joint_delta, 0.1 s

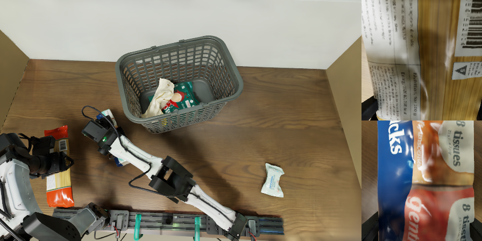R joints 61 149 132 -50 12 27, 322 250 47, 37 23 -90, 52 -85 0, 62. L joints 44 77 59 -65 5 29, 183 406 139, 15 4 -99, 28 -96 1, 77. Camera 70 -45 893, 38 1 -93, 4 -100 0

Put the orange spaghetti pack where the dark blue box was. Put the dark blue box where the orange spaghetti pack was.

R495511517517513493493 L500500500500500500493
